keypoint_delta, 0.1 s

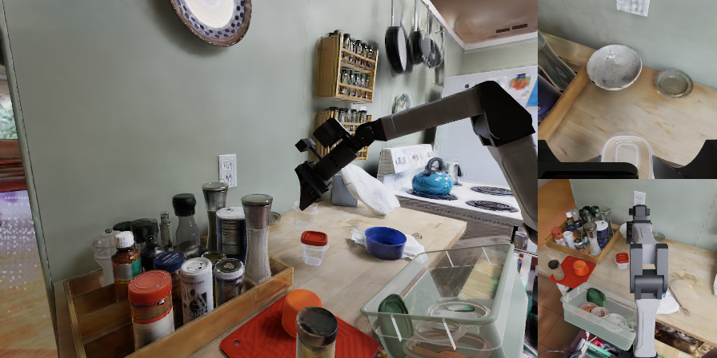R 112 204 674, -66 69 30, 41 0 91, 61. Camera 336, 0 19 98, 100 -1 0

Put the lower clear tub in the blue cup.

R557468486498495513498495501
